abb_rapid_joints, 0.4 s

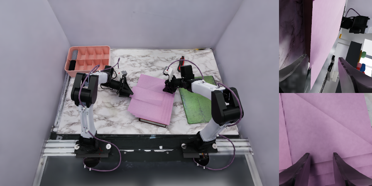R joints 13 97 54 -7 -38 -34, 360 -129 82, 36 72 -60, 88 -47 -4, 31. L joints -10 120 71 -32 70 -12, 313 93 80, -11 -93 -35, 1 -36 93, 40. Camera -175 52 946, 49 -2 -87, -1 -100 1
T_ROB_R: MoveAbsJ [13.2,96.7,53.7,-6.5,-37.6,-33.8], vmax, fine, tool0;
T_ROB_R: g_MoveTo 30.7;
T_ROB_L: MoveAbsJ [-10.0,119.8,71.1,-32.2,69.7,-12.0], vmax, fine, tool0;
T_ROB_L: g_MoveTo 39.9;

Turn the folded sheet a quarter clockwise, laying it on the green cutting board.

T_ROB_R: MoveAbsJ [13.6,98.8,53.4,-8.3,-35.9,-34.0], vmax, fine, tool0;
T_ROB_R: g_MoveTo 30.5;
T_ROB_L: MoveAbsJ [-13.9,114.1,70.8,-25.0,70.8,-24.1], vmax, fine, tool0;
T_ROB_L: g_MoveTo 39.2;
